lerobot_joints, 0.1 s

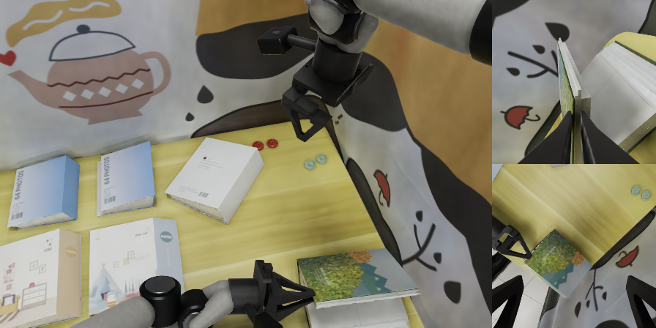R joints -119 26 -99 -68 79 70 -50, 444 -134 344, 3 6 -100, 66 -75 -3, 89. L joints -33 40 -73 -98 -31 -41 -3, 278 -94 90, -13 -98 -18, -52 22 -82, 8. Camera 31 66 791, 61 -13 -78, -21 -98 0
{"right_j1.pos": -118.8, "right_j2.pos": 25.6, "right_j3.pos": -99.2, "right_j4.pos": -68.3, "right_j5.pos": 78.7, "right_j6.pos": 70.4, "right_j7.pos": -49.6, "right_grip.pos": 99, "left_j1.pos": -33.3, "left_j2.pos": 39.6, "left_j3.pos": -72.7, "left_j4.pos": -98.0, "left_j5.pos": -31.4, "left_j6.pos": -41.3, "left_j7.pos": -3.1, "left_grip.pos": 9}

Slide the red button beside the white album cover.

{"right_j1.pos": -116.4, "right_j2.pos": 24.1, "right_j3.pos": -98.5, "right_j4.pos": -65.7, "right_j5.pos": 79.1, "right_j6.pos": 69.6, "right_j7.pos": -47.5, "right_grip.pos": 99, "left_j1.pos": -33.7, "left_j2.pos": 39.3, "left_j3.pos": -72.7, "left_j4.pos": -97.0, "left_j5.pos": -27.4, "left_j6.pos": -43.1, "left_j7.pos": -5.3, "left_grip.pos": 4}
